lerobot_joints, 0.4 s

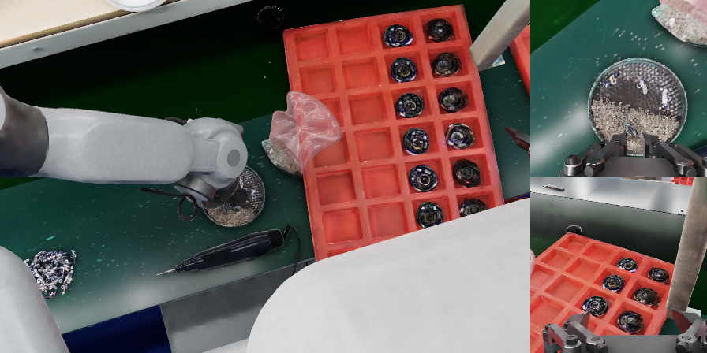R joints 82 -74 -85 115 3 -30 -79, 287 -465 194, 74 28 -61, 35 -94 0, 89. L joints -39 -80 112 -105 -149 23 -36, 315 38 49, 0 0 -100, -59 -80 0, 18. Camera 104 25 1084, 22 -7 -97, -29 -96 0
{"right_j1.pos": 82.3, "right_j2.pos": -73.5, "right_j3.pos": -85.3, "right_j4.pos": 115.2, "right_j5.pos": 3.1, "right_j6.pos": -29.6, "right_j7.pos": -78.5, "right_grip.pos": 100, "left_j1.pos": -38.7, "left_j2.pos": -80.0, "left_j3.pos": 111.6, "left_j4.pos": -104.8, "left_j5.pos": -148.5, "left_j6.pos": 23.3, "left_j7.pos": -36.4, "left_grip.pos": 20}

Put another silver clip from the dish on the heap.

{"right_j1.pos": 82.3, "right_j2.pos": -73.5, "right_j3.pos": -85.3, "right_j4.pos": 115.2, "right_j5.pos": 3.1, "right_j6.pos": -29.6, "right_j7.pos": -78.5, "right_grip.pos": 100, "left_j1.pos": -33.1, "left_j2.pos": -80.0, "left_j3.pos": 104.9, "left_j4.pos": -101.2, "left_j5.pos": -151.8, "left_j6.pos": 23.2, "left_j7.pos": -44.0, "left_grip.pos": 20}
